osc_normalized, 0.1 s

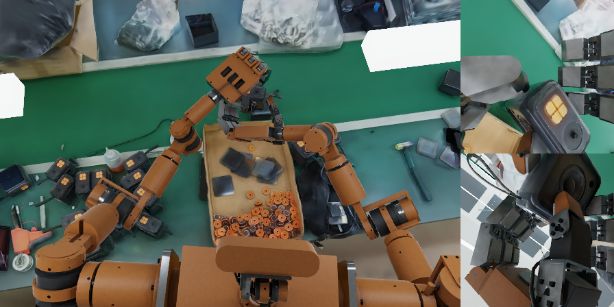R 654 -6 199, 96 -16 24, -7 -94 -34, 67, tips -129 -42 141, -182 -132 127, -145 -151 129, -119 -175 118. L 665 17 212, 5 -3 -100, 100 7 5, 49, tips -134 58 130, -149 120 129, -117 140 127, -93 165 116. Camera -46 55 1355, 39 2 -92, 6 -100 1

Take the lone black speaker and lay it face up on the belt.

[0.006, -0.001, 0.003, 0.001, 0.004, -0.004, -0.14, 0.000, 0.000, 0.000, 0.000, 0.000, 0.000, 0.000, 0.000, 0.000, 0.000, 0.000, 0.000, 0.000, 0.000, 0.000, 0.000, 0.000, 0.000, 0.20, 0.000, 0.000, 0.000, 0.000, 0.000, 0.000, 0.000, 0.000, 0.000, 0.000, 0.000, 0.000]
